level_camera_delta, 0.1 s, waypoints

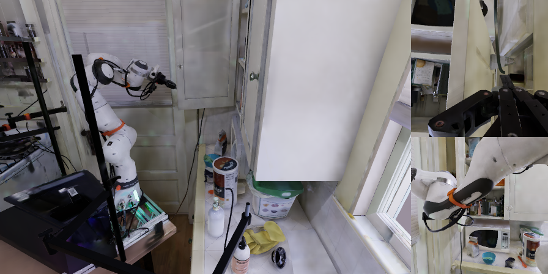R -180 424 1538, 87 49 1, -5 7 100, 0. Camera 892, 0 46 89, 100 0 0

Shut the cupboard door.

R510500470500500499500
